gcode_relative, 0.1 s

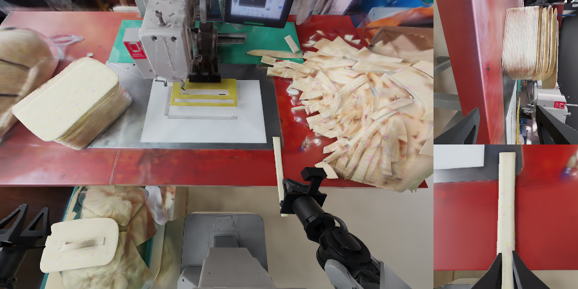R 317 -161 39, 69 5 -72, 0 -100 -7, 10. L 229 560 52, 98 3 -19, 19 -1 98, 54. Camera 261 54 516, 35 0 -94, 1 -100 0

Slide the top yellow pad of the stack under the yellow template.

T1 G91 G1 X0.1 Y0.7 Z-0.9 A0.0 B0.2 C0.1 S10.0
T2 G91 G1 X5.0 Y-3.9 Z2.8 A-0.2 B-0.2 C0.1 S52.9
